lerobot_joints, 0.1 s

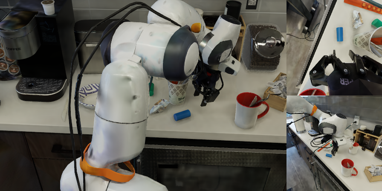R joints -16 19 -10 -108 17 124 27, 576 -217 80, 4 19 -98, 88 45 12, 54. Camera -465 -130 901, 78 10 -62, 11 -99 -2
{"j1.pos": -15.7, "j2.pos": 19.0, "j3.pos": -9.5, "j4.pos": -107.9, "j5.pos": 17.5, "j6.pos": 123.8, "j7.pos": 26.6, "grip.pos": 61}

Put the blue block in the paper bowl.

{"j1.pos": -11.0, "j2.pos": 5.4, "j3.pos": -8.8, "j4.pos": -130.2, "j5.pos": 15.0, "j6.pos": 141.0, "j7.pos": 27.0, "grip.pos": 61}
